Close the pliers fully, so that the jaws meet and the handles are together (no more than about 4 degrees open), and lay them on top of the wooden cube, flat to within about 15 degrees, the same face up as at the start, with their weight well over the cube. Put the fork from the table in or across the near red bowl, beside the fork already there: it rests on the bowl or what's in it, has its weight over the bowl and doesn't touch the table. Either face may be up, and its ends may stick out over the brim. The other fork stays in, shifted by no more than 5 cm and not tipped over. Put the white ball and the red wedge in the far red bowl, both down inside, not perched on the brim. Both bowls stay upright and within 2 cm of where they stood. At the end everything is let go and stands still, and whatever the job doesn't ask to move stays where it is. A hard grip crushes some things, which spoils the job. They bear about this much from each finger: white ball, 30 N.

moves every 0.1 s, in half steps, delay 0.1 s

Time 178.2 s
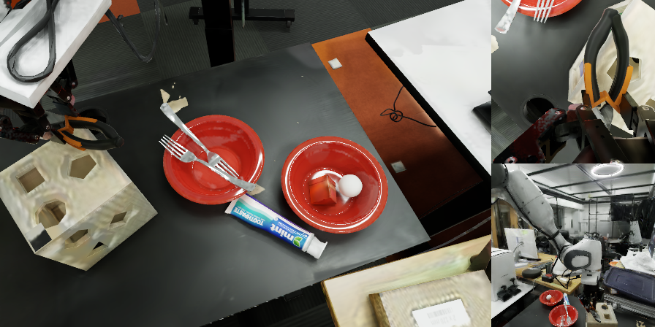C563 R438590307500600499472499404034e472455397

R484512442
R482512444
R484510455
R487518467
R489524478
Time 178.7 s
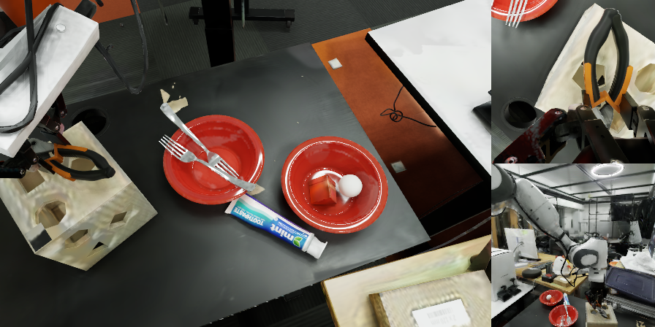C563 R437591297500600499472499404034e471463393

R490528485
R491526487
R492524488
R492522488
R494520490
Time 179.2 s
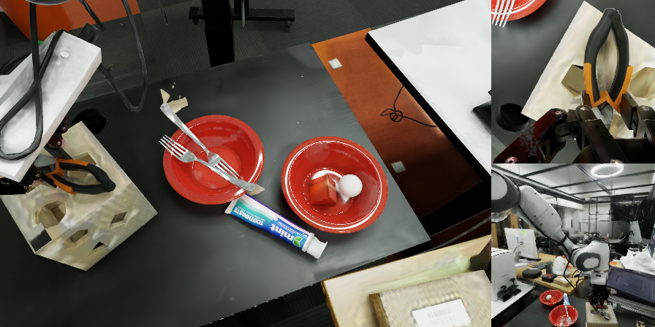C563 R436596295499600499472499404034e471468391

R495516491
R496512493
R496506495
R497504497
R497502500502504496490
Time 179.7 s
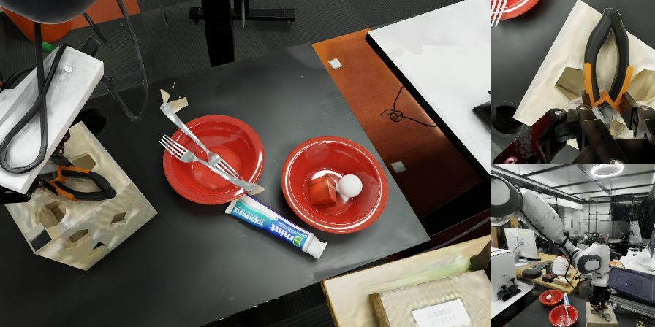C563 R436598294499600499472499404034e470471390

R498500501502504496522
R498500501502504496522
R502500499500502497522
R503502500502502499515
R504504502502500499506
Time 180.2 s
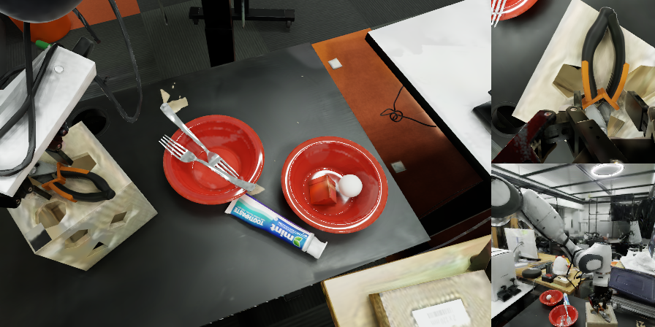C563 R435597293500600500470500405052e469471390

R503506503
R501506502
R498504501
hold
hold
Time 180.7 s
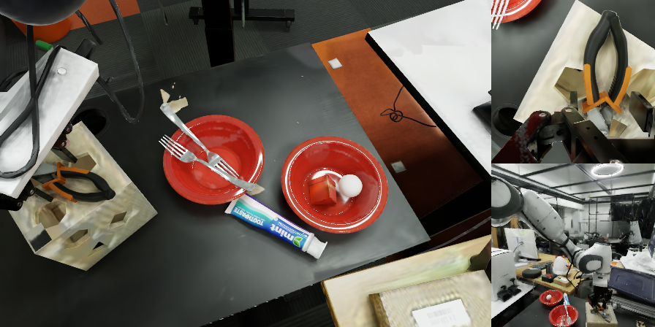C563 R436598294501600501470501405056e469471390

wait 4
R501458504
R502416506
R507382529500500500515
R512360553500500500515
R517358586503502500530
R526366611503502500521
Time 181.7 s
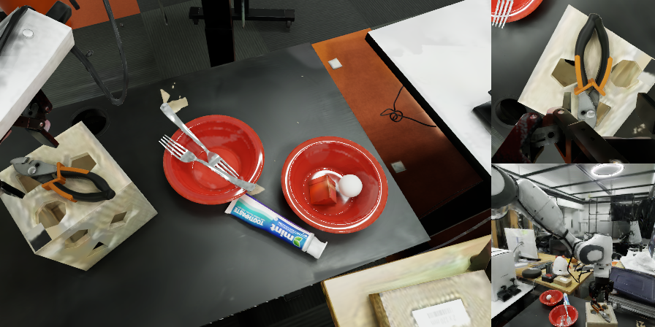C563 R435585293500600499471499404069e469464393

R525406601504502499517
R520444581503502500512
R515476559
R506494543
R502500530
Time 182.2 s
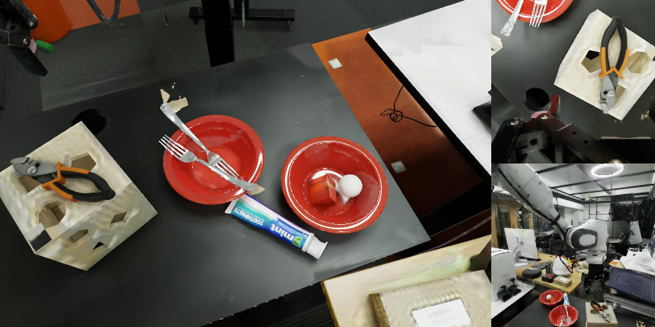C563 R438571302501600500471500404088e472448402

R501496523
R502494517
R502492511
R501494507
R500496503
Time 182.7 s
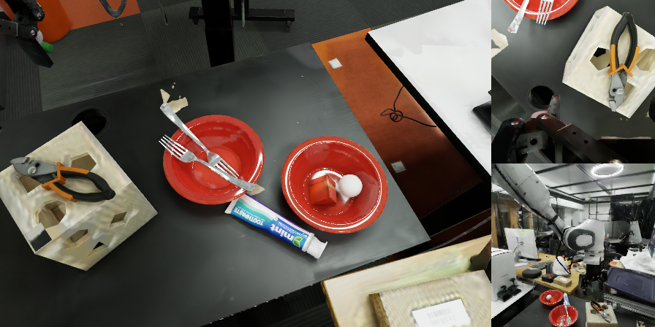C563 R438571306500600500470500405088e473446403

hold
R500502497
R500504494
R500504494
R500504494
R500504494
R500504494
R500504494
R500504494
R500504494
R500504494
R500504494
R500502494
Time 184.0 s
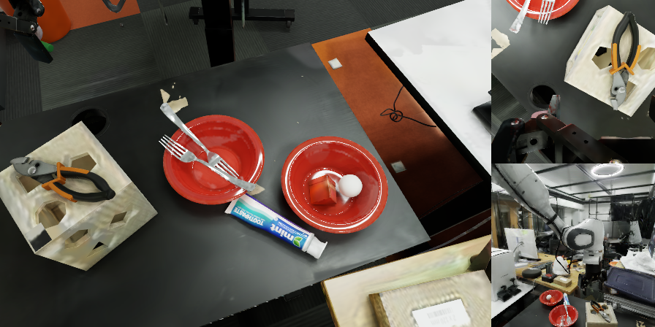C563 R438570306500600500470500405088e473445404

R500500494
R500500497
hold
hold
hold
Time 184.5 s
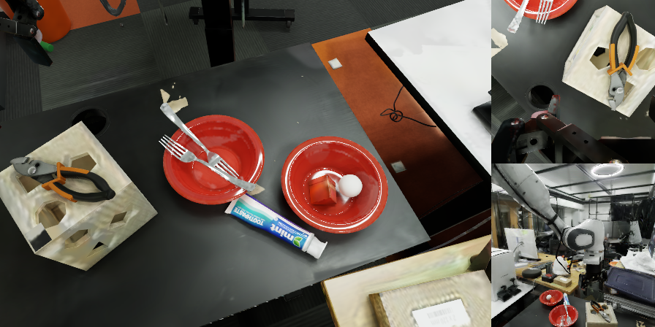C563 R438570305500600500470500405088e473446403

hold
hold
hold
hold
hold
